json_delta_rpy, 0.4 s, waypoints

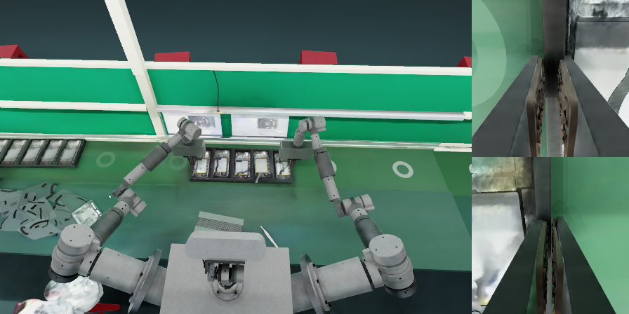R 604 -269 21, 1 0 -100, 0 -100 0, 2. L 602 231 20, 0 0 -100, 0 -100 0, 7. Camera -165 -30 1217, 56 3 -83, 4 -100 -1

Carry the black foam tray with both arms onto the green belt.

{"right": {"position": {"x": 1.8, "y": -0.2, "z": 3.3}, "rotation": {"roll": 0.0, "pitch": 0.0, "yaw": 0.3}, "grip": 0.19}, "left": {"position": {"x": 0.8, "y": 0.2, "z": 3.2}, "rotation": {"roll": 0.0, "pitch": 0.0, "yaw": 0.1}, "grip": 0.27}}
